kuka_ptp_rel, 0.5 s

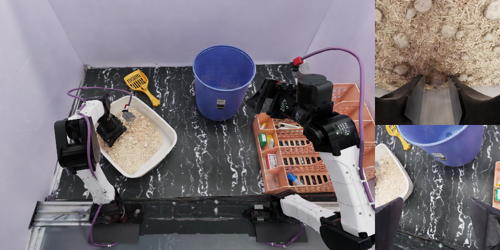R joints 19 60 88 -57 -2 25, 250 -194 375, 82 31 -48, 13 -92 -38, 86. L joints 9 105 68 -53 1 54, 294 373 32, 1 -3 -100, -71 -70 1, 30. Camera -182 27 972, 51 1 -86, 0 -100 -1

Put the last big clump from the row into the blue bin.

L: PTP_REL {A1 0.63, A2 -4.73, A3 7.81, A4 -16.22, A5 7.94, A6 0.20}
L: GRIP(0.0)
